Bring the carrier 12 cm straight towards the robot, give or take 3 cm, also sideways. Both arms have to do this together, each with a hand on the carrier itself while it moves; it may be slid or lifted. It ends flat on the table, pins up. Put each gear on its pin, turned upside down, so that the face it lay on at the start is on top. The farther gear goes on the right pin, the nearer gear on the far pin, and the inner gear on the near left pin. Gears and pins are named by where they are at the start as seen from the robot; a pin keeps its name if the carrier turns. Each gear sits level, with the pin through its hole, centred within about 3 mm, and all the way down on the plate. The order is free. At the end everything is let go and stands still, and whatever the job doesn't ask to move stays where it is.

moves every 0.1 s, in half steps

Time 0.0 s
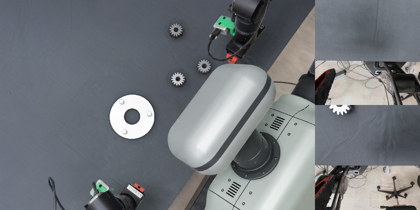C580 R563767335513598487562503579093 L486765230513599498558494581093

R496502501499492506476 L502500506507512502500
R494504502499486508476 L504500512512522506500
R485508504497468522486 L508500521523544510500
R476510505497452532500 L513502530534562515500
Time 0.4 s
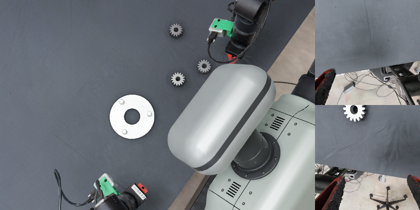C580 R559768336502599487544511589069 L485765234506599509577490563093

R478514507496448538500 L517502532536570515500
R474514505496444541500 L521504532536572515500
R477516510494444539500 L518504531539572516500
R474516509494444539500 L520506527538572514500
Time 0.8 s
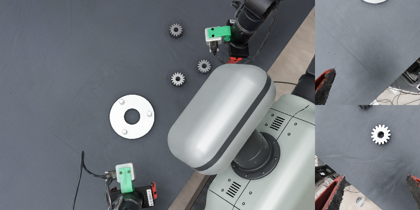C580 R551770335479595478493521598069 L488764243505593536600493506093

R474524515496446538500 L517508522535568514500
R472530513494446539500 L516508521535566514500
R471538514494448539500 L511508522535566514500
R471546514495448536500 L507510522535566514500
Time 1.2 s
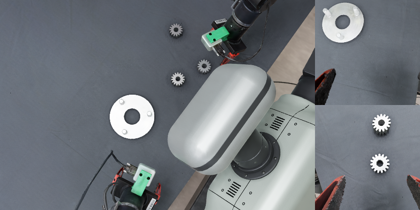C580 R543775337462585462446513583069 L492764251519581555586513451093

R473550510495450534500 L505510524534562512500
R470548507494452532500 L507510522531560512500
R478538504494466522500 L506508518523542508500
R485528504495478514500 L502506513514526502500
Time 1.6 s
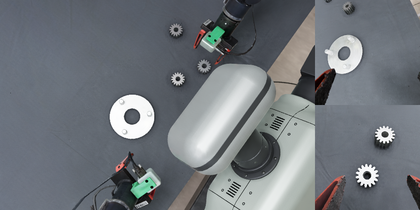C580 R538782338459575448421500562069 L493764255535572560558534426093

R496514501498490507500 L505504506506512501500
R500508500 L502502503
R504504499 L504502502
R504504499 L504502502
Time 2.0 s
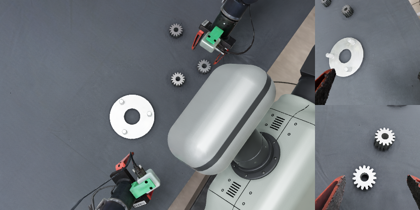C580 R537783338459574447420499560069 L493765255536571560556536425093

R504504499 L503502500
R504504499
R503504500
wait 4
R499510496
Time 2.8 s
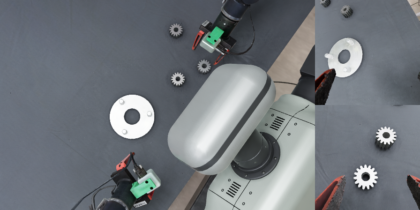C580 R538784338459574446420500560069 L493765255536571560556535425093

R499520488
R499542476
R497558470
R498560471
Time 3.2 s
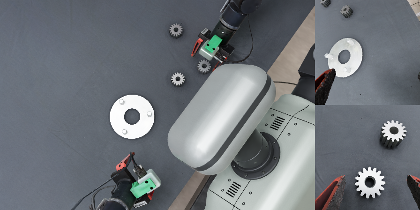C580 R537792335459574447420499560069 L493765255536571560556535425093

R499554478
R499536488
R498522494
R497508500
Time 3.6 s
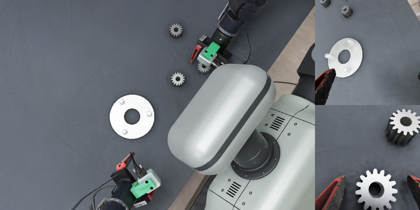C580 R537799333459574446420500560069 L493765255536571560556535425093

hold
hold
hold
R500500500500498500460 L500500500500500500487
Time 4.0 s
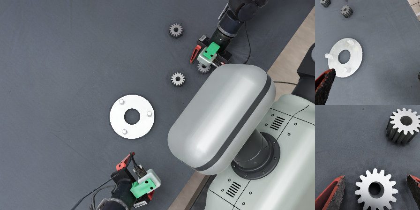C580 R537799333459574446420500560062 L493765255536571560556535425090

R500500500500500500460 L500500500500500500487
R499500498502500499460 L500500500500500500493
R499500498500500500460
R499500498500498500460
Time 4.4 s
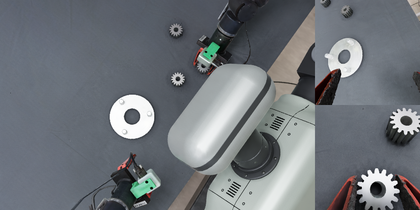C580 R537799333459574446420500560042 L493765255536571560556535425081

R500500500500500500460
L502500503504504502500
L502500506506508505500
R500486500 L504500515516520518500
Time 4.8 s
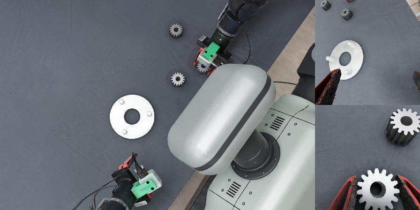C580 R537799333460574446420500560042 L494765256537570561551540424081

R500474500 L505500524526530528500
R493448490494508492490 L509500528531534532500
R481426484488516487490 L510502530532536533500
R463422460474532475490 L513502530531538534500
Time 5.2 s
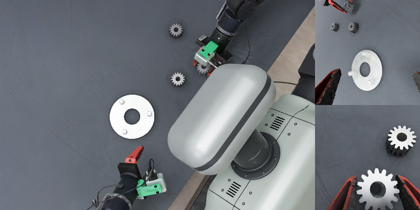C580 R536790329462574444427514567042 L495764262537564567518566427081

R452430443461546462490 L513504530531538534500
R442436426453548458490 L514502532534540535500
R438436417451550454490 L511502532534540535500
R440444417451552454490 L511502532532538533500
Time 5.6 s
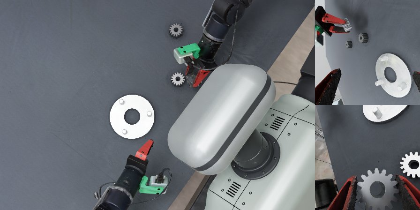C580 R526779316464568436472558577042 L497764268541558571478582446081

R442448419452550456490 L511502532532538533500
R445462424451552454490 L514502532532538533500
R445470426451552454490 L512500533532538533500
R450478427448552454490 L512500533532538533500
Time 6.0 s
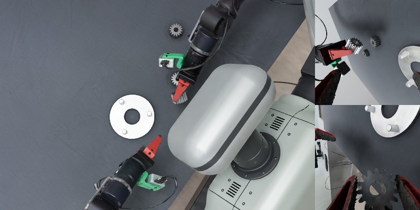C580 R515772303458558430527581552042 L499764274547552572445581478081

R455482426448552454490 L511500534532538533500
R457484430451552454490 L516506538528530527500
R459480428452550456490 L521510542520522520500
R470480440463534470490 L532518546513514510500
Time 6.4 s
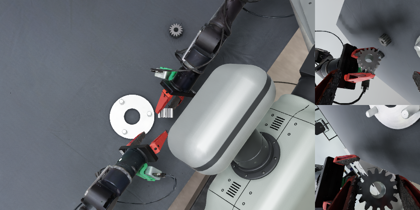C580 R506771291449550431567574504042 L501766281551548571430571503081

R484486455475518484490 L540526550505508504500
R493490478488508494490 L536524538
R499492488 L530516527
R502494493 L516508515
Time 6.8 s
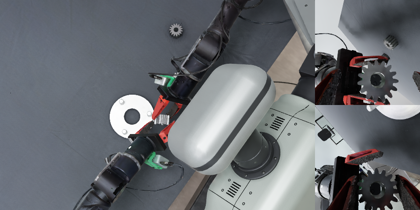C580 R504770288447548430571570495042 L507769287553547570429570507081

R501494494 L506506505
R501492494
R501492494 L497504500
R502494496 L497502500
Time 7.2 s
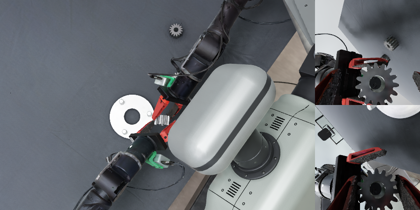C580 R504770287447548430571571495042 L507770288553547570429571507081

R500496497
hold
hold
hold
L497496500500500500460
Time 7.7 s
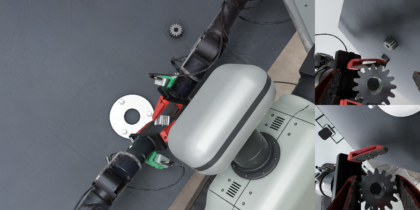C580 R504769287447548430570571495042 L507770288553547570429570506074

L498490497500500500460
L498492497500500500460
L497494500500500500460
L497496500500498500460
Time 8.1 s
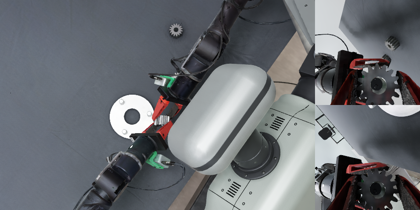C580 R504769287447547430570571495042 L508769288554547570429571507042

L496496498500498500460
L496498498500500500460
L497498500
L496498501
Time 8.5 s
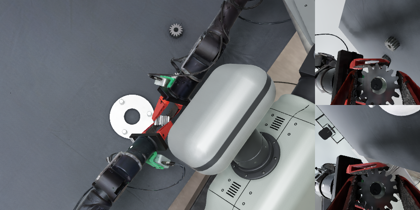C580 R504769287447547430570571494042 L508769288554547570430571506042

L496498501
hold
hold
hold
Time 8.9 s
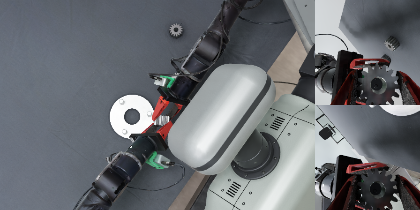C580 R504769287447547430570571494042 L508769288554547570429570507042

hold
hold
R501502502500500500527
R501502502500500500527
R500502500500500497523
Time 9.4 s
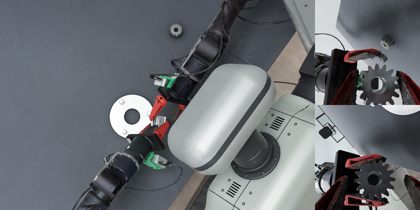C580 R504769287447547429570571495065 L505770287552549570428569504042

R498502501500500497505 L511494502
L514494502
L513494500
L510496500
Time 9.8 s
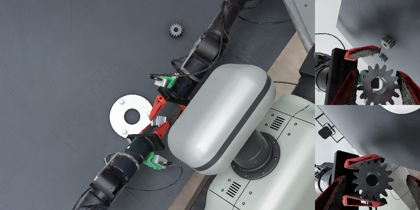C580 R505769286447547429570571494068 L506770287552548570428570505042

R506496508 L502494493
R512490516 L496492488
R522480536502498503500 L481490484492492493490
R528470551505496506500 L465490484486484488490
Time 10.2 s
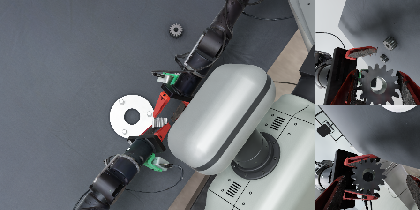C580 R508766290449547428570572497068 L506768286553548570432573501042

R520478550518486517500 L453494500474468475490
R508488541530472530500 L448500517461454462490
R495498526537460540500 L446508528456448458490
R484506522545452546500 L449508536455446456490
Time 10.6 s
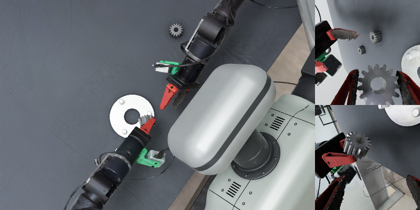C580 R510765296454551427546584530068 L496769288544554571466584458042

R480510517546448548500 L453508540454448455490
R479506508546448548500 L452506543454448455490
R480510507546448548500 L452508543454448455490
R480510507547446550500 L451510542455448456490
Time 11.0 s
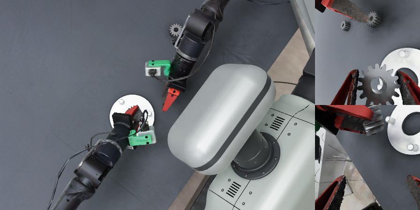C580 R507767299462561431496574567068 L488772294538564566519565426042

R479518508546448548500 L453516540454446455490
R480522507544448549500 L454520542455446454490
R482526509546448548500 L454522542455448454490
R482528509546448548500 L454524542454450455490
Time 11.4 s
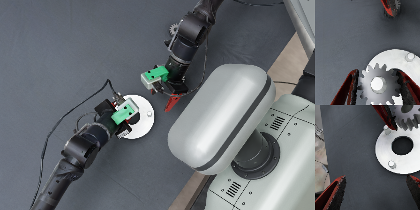C580 R504772302463570439445537575068 L480777301539572558566522428042

R482530506542450546500 L465528536464460465490
R485532504538456541500 L477532532475472476490
R493536500526472525500 L493534520486486488490
R498538497514484515500 L504536512494496495490
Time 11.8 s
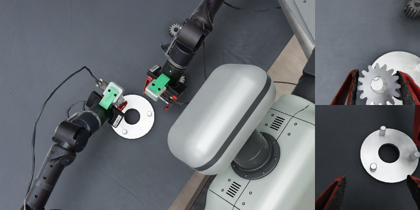C580 R501778303459574446421502562068 L475783306539575554579502439042

R499530498505492506500 L505528504
R500522497 L503520500
R498510497 L500510500
R499504496 L498508501
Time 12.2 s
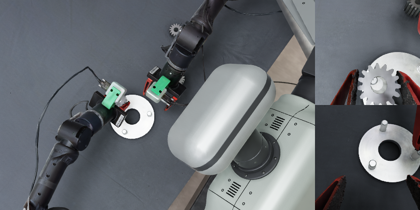C580 R501782304460574447420500560068 L477785307541575553580500439042

L497506500
L497504500
L494504499
L494504499
L497502500
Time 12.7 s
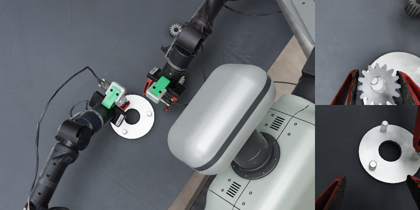C580 R501782303460574446420500560068 L476786307540575553580500440042

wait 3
L500508500
L501514502
L504518502
L505522504
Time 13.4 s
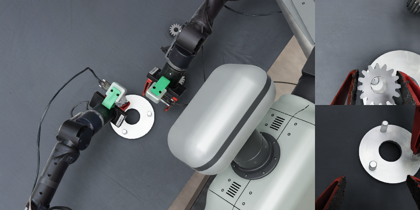C580 R501782303460574446420500560068 L476789307540575553580500440042

L505518504
L505516504
L502514503
L503516500
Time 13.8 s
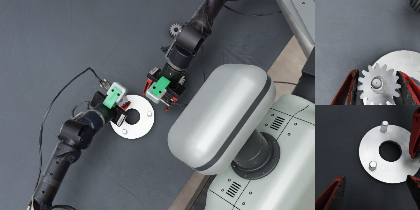C580 R501782303460574446420500560068 L476791308540575553580500440042

L503524498
L502532499
L502530499
L503524498
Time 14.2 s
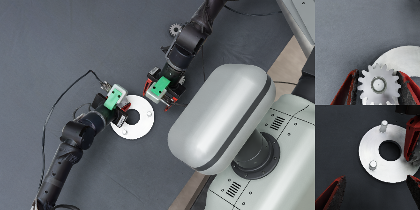C580 R501782303460574446420500560068 L476796307540575553580500440042

L502512499
L502506499
L504504499
L502504499
L503504498
L502504499
L502504499
L502504499
L502504499
L502504499
L502504499
L502502499
hold
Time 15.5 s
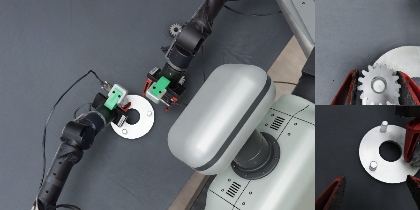C580 R501782303460574446420500560068 L476797308540574553580500440042

hold
hold
R500500500500500500489 L502502499500500500515
R500500500500500500489 L502502499500500500515
R500500500500500500493 L502502499500500500513
